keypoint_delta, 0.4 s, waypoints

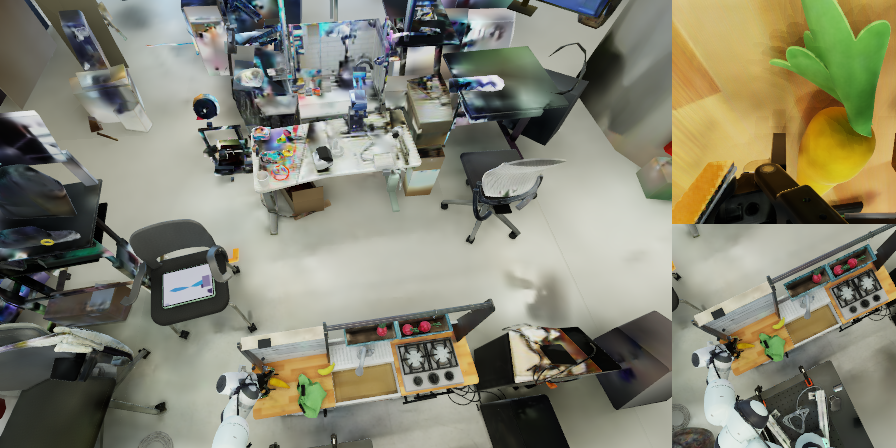R -300 1826 168, 50 86 10, 16 -20 97, 59. Camera 1851, 0 86 50, 100 0 0

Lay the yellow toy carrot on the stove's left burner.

R502502502498502495497501504
